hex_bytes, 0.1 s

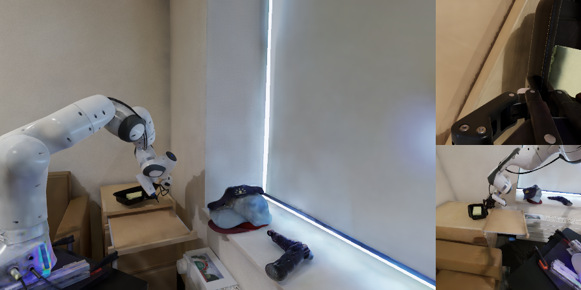R -417 493 1435, -53 77 35, -65 -64 41, 12. Camera 524, 0 13 99, 100 -2 0

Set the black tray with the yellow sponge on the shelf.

82B7C27BB8097F9800DD3
